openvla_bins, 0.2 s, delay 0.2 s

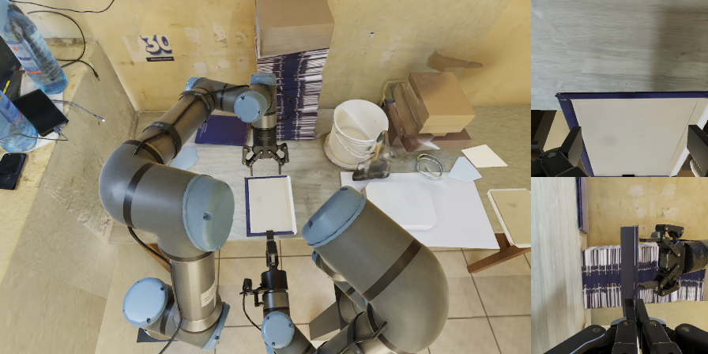R 14 179 944, -8 -88 47, 2 -47 -88, 3. L 1 -9 1009, 2 87 49, 100 -5 5, 87. Camera 1024, 1 -52 -86

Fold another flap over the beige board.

128 128 128 128 128 128 0 128 124 121 128 128 128 253
